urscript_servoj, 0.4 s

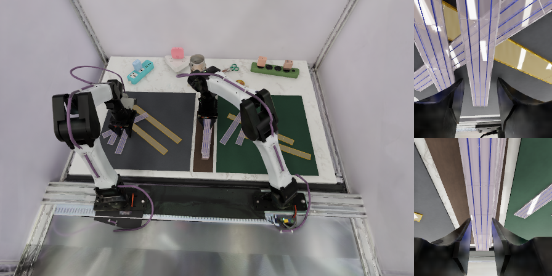R joints 37 132 116 -75 1 42, 318 -26 58, -1 0 -100, -7 -100 0, 27. L joints 6 110 71 -52 0 15, 300 345 16, -2 0 -100, -15 -99 0, 44. Camera -199 -35 866, 49 1 -87, 1 -100 -1
servoj([0.6505, 2.3082, 2.0318, -1.3099, 0.0135, 0.7407]) # right
rq_move(174) # right
servoj([0.1037, 1.9155, 1.2471, -0.9111, -0.0071, 0.2555]) # left
rq_move(124) # left

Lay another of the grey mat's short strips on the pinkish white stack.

servoj([0.6510, 2.3121, 2.0376, -1.3210, 0.0194, 0.7417]) # right
rq_move(204) # right
rq_move(120) # left
